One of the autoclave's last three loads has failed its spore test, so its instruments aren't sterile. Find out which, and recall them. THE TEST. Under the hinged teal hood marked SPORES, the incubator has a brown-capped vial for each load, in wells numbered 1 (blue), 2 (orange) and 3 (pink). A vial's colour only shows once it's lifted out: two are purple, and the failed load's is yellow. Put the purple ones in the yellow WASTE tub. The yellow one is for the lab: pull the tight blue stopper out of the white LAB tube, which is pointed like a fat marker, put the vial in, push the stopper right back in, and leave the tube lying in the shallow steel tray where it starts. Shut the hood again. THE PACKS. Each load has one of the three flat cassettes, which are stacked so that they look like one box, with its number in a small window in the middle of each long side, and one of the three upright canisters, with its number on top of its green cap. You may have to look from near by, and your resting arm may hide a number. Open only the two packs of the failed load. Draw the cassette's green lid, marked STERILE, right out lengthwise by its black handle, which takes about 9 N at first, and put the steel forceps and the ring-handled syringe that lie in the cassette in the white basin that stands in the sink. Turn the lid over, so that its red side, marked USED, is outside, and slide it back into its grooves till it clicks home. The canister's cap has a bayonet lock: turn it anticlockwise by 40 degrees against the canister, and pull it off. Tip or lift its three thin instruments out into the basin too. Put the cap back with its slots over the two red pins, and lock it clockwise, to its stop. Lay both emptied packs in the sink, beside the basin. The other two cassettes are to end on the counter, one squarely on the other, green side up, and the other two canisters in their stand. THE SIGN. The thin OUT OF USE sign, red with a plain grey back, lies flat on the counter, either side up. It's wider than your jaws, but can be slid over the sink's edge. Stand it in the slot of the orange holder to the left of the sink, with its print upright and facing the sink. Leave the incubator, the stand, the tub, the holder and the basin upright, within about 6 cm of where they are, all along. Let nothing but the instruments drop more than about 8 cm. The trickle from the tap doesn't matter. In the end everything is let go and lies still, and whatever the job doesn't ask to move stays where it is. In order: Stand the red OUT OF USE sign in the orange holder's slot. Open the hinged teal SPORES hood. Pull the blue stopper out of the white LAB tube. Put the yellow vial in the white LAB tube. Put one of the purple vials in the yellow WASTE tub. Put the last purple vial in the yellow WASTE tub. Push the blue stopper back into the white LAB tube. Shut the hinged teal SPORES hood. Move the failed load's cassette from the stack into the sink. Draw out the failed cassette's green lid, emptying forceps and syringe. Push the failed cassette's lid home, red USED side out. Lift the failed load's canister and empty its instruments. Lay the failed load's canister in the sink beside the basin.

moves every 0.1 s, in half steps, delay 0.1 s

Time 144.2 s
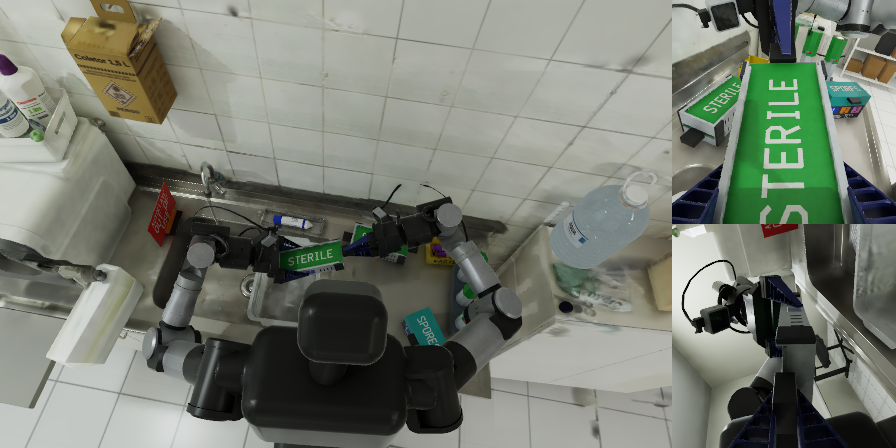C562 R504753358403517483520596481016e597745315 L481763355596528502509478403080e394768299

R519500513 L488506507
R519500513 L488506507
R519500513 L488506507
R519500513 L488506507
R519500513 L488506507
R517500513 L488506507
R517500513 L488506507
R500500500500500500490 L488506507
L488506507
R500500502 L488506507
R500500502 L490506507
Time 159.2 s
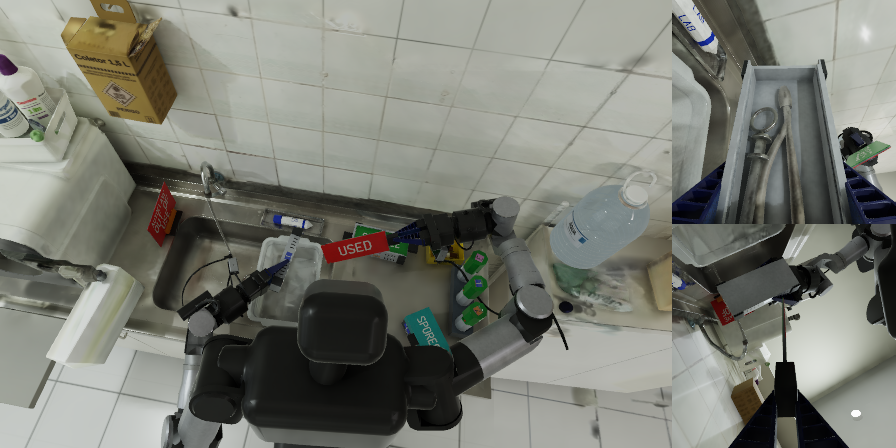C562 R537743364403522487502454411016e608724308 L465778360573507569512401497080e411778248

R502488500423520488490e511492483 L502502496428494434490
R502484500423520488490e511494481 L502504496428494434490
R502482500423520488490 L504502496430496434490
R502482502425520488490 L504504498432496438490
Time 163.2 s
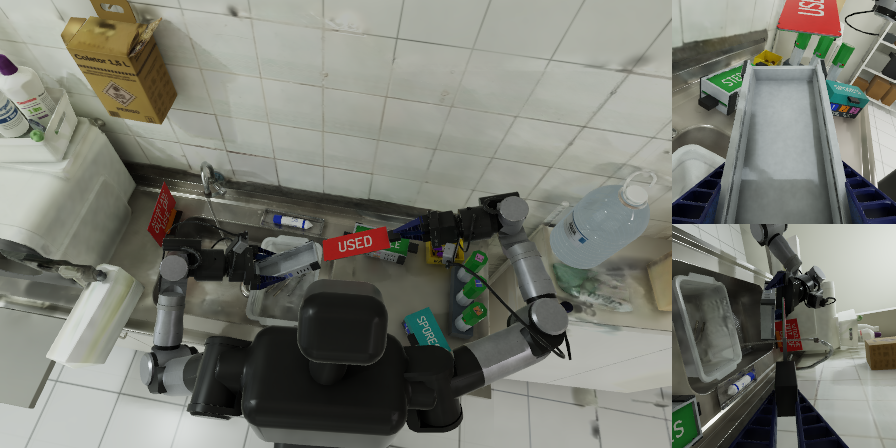C562 R537737364404524489474405519016e611722302 L464766352597524509516470406080e393771287

R488510497e500522498 L498490500512514501490
R492502498 L498494500506508500490e491488511
L498496504e490490503
L500500504
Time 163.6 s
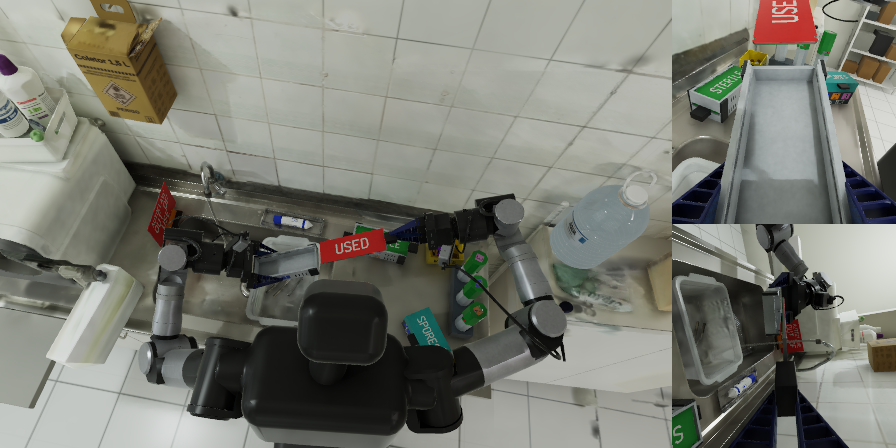C562 R535739363404524489474405519016e611724302 L464764351597525501507478403080e392769292

hold
hold
hold
hold
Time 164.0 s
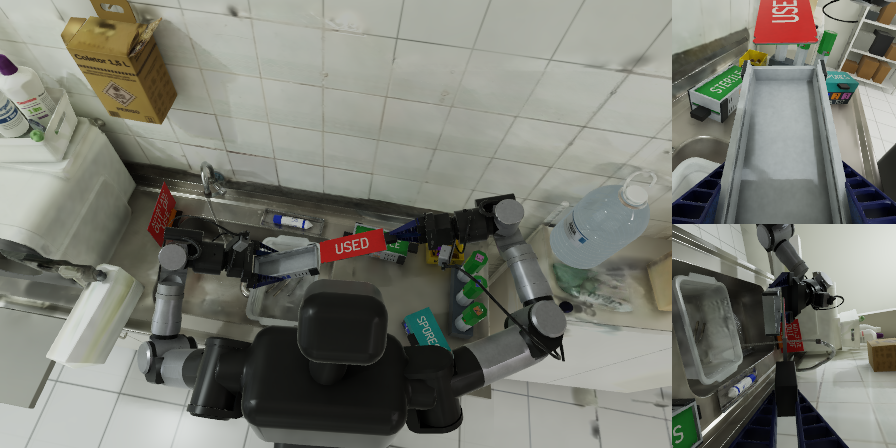C562 R535739363404524489474405519016e611725302 L464765352597525501507478403080e392769292

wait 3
R498506498
R496510498
R494514496500502502490
R494516494
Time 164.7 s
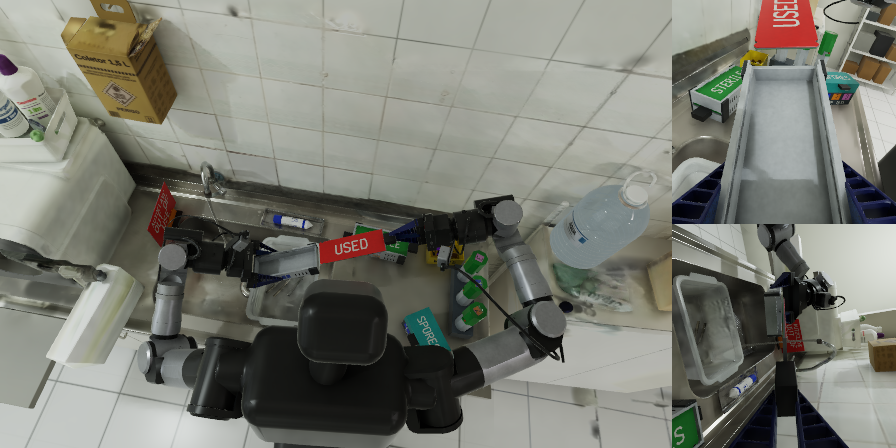C562 R534740363403524489474405519016e611725302 L464764352597525502507478403080e392769292

R496514494
R496510498
R498506498
hold
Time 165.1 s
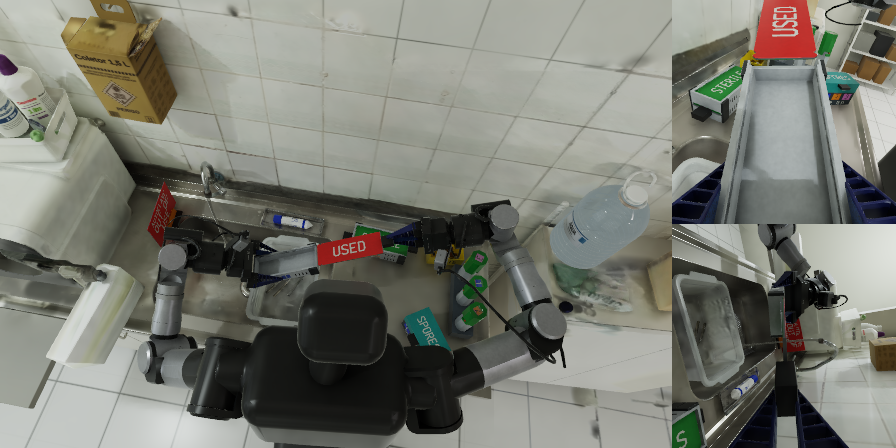C562 R533743362403523490475405519016e612726300 L464764352597525502507478403080e392769292

hold
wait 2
R496502502
R490502503
R490506501
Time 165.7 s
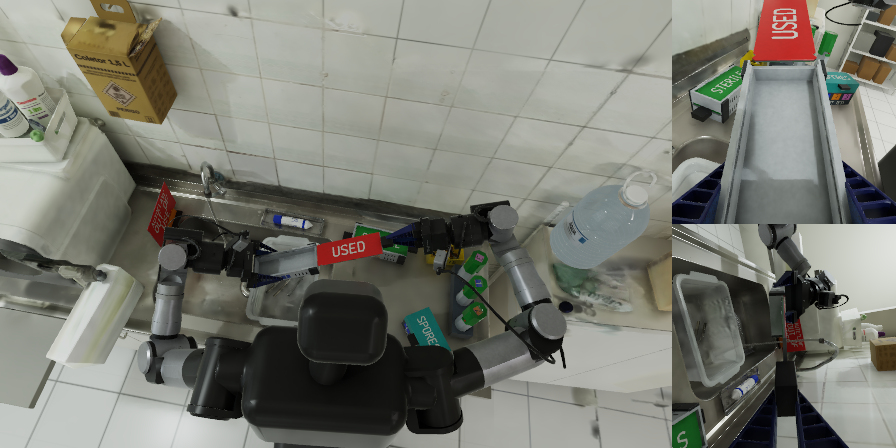C562 R533743362403523490475405519016e612727300 L464764352597525502507478403080e392769292

R496510498
R494510496
R490510497
R484508495
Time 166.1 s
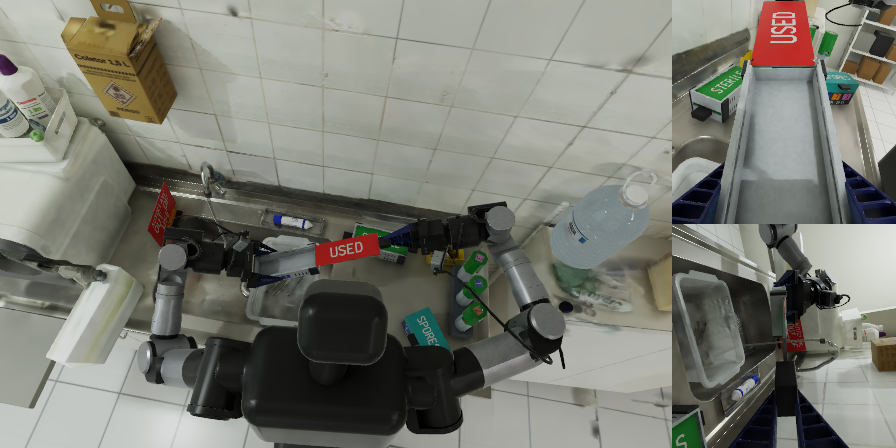C562 R531745362403523490475405519016e612727300 L464765352597525502508478403080e392769292

R478506493
R475504491 L504496496
R475504491 L506496494
R488502499
